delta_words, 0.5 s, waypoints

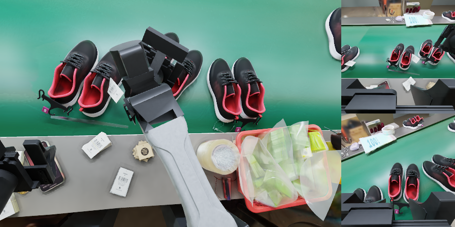R 26 495 207, 25 65 72, 91 10 -41, 67. L -221 421 -7, -4 65 76, 100 2 3, 74. Camera 661, 15 97 19, 99 -16 0

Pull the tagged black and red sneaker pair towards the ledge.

R right 8 down 41 near 15 tipnear 7 cw 1 tipright 4 close 1 L right 0 tipaway 0
